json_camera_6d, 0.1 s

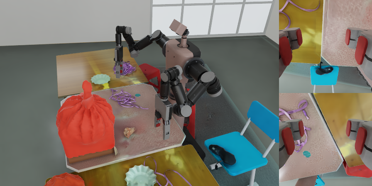R -184 -168 2271, -1 90 43, 19 -42 88, 105. L 143 250 1592, 0 82 57, -36 -53 77, 106. Camera 1264, 0 -83 -56
{"right": {"position": [-0.184, -0.168, 2.271], "rotation": [-0.982, -0.089, 0.169, 0.191, -0.425, 0.885], "gripper": 0.105}, "left": {"position": [0.143, 0.250, 1.592], "rotation": [-0.933, 0.209, -0.294, -0.361, -0.533, 0.765], "gripper": 0.106}}

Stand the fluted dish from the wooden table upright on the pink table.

{"right": {"position": [-0.252, -0.181, 2.324], "rotation": [-0.780, -0.332, 0.531, 0.613, -0.232, 0.755], "gripper": 0.105}, "left": {"position": [0.143, 0.250, 1.591], "rotation": [-0.932, 0.209, -0.296, -0.362, -0.533, 0.765], "gripper": 0.105}}
